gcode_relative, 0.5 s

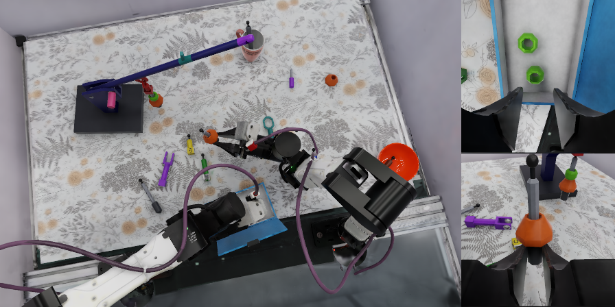R 305 18 110, 40 92 0, 91 -40 7, 18. L 100 37 66, 8 -41 -91, -98 -21 1, 38. Camera 116 9 883, 18 -3 -98, -18 -98 0

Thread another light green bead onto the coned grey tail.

T1 G91 G1 X0.2 Y-0.1 Z0.9 A0.1 B-0.2 C0.1 S0.0
T2 G91 G1 X4.4 Y-4.2 Z-24.2 A-0.8 B-0.7 C0.6 S37.0
